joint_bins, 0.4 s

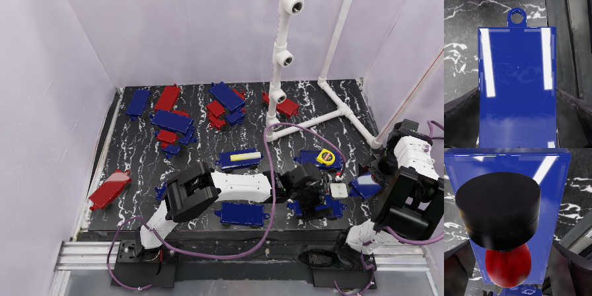R joints -28 87 61 -57 7 35, 223 -422 91, 4 -16 -99, -89 -46 4, 71. L joints -71 124 88 -1 17 13, 147 -250 80, -3 -82 -57, -100 4 -1, 71. Camera -175 15 939, 53 6 -84, 4 -100 -5

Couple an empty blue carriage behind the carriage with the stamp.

128 130 108 152 127 126 161 127 137 127 131 124 126 160
